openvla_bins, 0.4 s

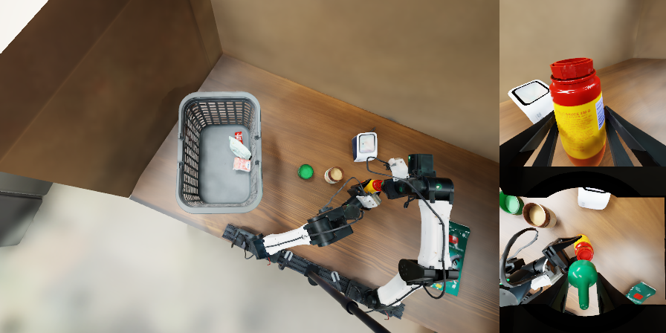R 513 75 991, 0 7 100, 97 -23 1, 41. L 512 84 1117, 78 -61 14, 61 79 3, 58. Camera 1199, 0 -19 -98

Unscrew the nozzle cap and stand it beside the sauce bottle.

128 128 128 128 128 128 0 128 129 134 128 128 128 45
